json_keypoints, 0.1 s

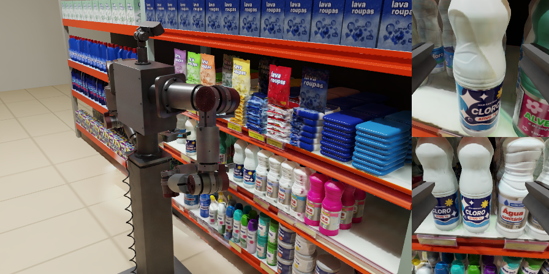R 248 -232 191, 99 8 -14, 8 -100 -1, 76. L 351 312 170, 95 31 -9, 31 -95 0, 74. Camera -766 -1443 892, 55 76 -34, 81 -59 0
{"right": {"points": [129.4, -241.9, 208.0, 243.8, -184.2, 191.3, 251.6, -279.9, 190.4]}, "left": {"points": [237.4, 275.8, 180.7, 365.7, 267.6, 170.5, 336.7, 357.3, 170.1]}}

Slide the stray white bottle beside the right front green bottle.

{"right": {"points": [128.3, -243.5, 206.2, 242.8, -185.3, 189.7, 250.7, -281.9, 188.6]}, "left": {"points": [251.4, 279.9, 180.8, 380.8, 268.3, 170.5, 349.6, 365.0, 170.1]}}
